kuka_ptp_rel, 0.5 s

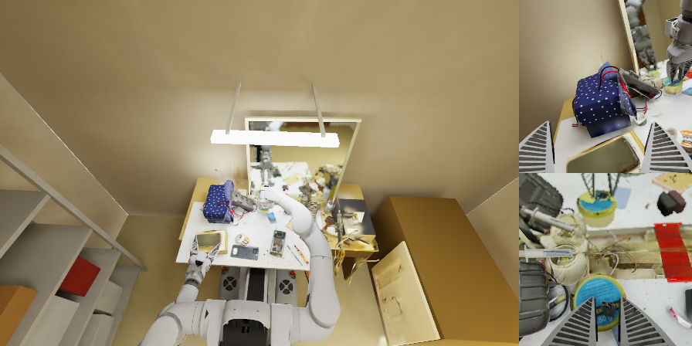R joints 7 -6 -121 -48 155 -31 -42, 698 -39 59, 39 0 -92, -2 -100 0, 28. L joints 164 36 -21 -167 -20 22 25, 370 251 226, 94 -2 -34, -13 -95 -29, 119. Camera -96 -50 1313, 65 4 -76, 5 -100 -1

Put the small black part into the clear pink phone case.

R: PTP_REL {A1 0.35, A2 -1.18, A3 -0.02, A4 -2.28, A5 -0.30, A6 1.36, A7 0.15}
R: GRIP(21.7)
